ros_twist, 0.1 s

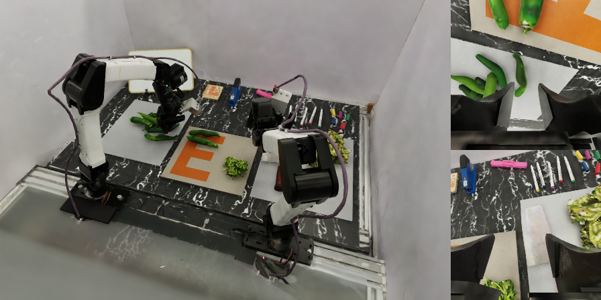R 360 -195 142, 93 -5 -37, -11 -98 -14, 88. L 305 180 79, 2 -18 -98, -95 -31 4, 39. Camera -427 -285 829, 66 21 -72, 30 -95 -1

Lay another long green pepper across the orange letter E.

right_twist: {linear: {x: 0.000, y: 0.000, z: 0.000}, angular: {x: 0.00, y: 0.00, z: 0.00}}
right_gripper: {position: 0.088}
left_twist: {linear: {x: -0.015, y: 0.102, z: -0.061}, angular: {x: -0.03, y: -0.01, z: 0.32}}
left_gripper: {position: 0.042}
